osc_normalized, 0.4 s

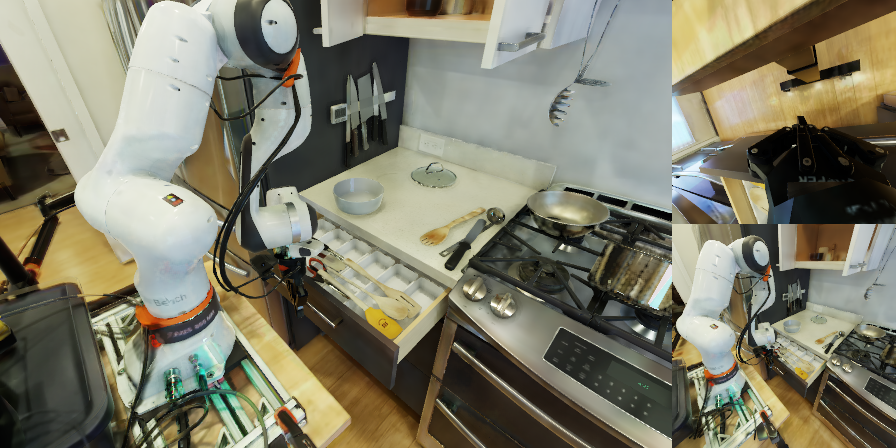R 252 18 -92, -19 -35 -92, 21 90 -39, 0. Camera -47 -517 627, 52 63 -58, 76 -65 -3

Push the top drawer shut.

[0.181, 0.010, -0.001, 0.003, -0.068, 0.034, 1.00]
